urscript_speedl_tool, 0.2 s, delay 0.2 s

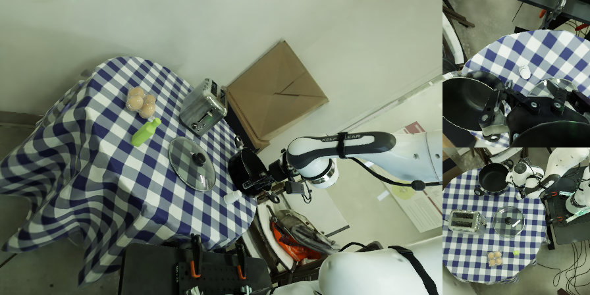R 562 372 559, 0 100 0, -87 0 -50, 88. Camera 493, 46 43 77, 68 -73 0

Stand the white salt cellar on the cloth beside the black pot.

speedl(in_tool([-0.002, 0.002, -0.001, 0.00, 0.00, 0.00]), a=5)
rq_move(1)
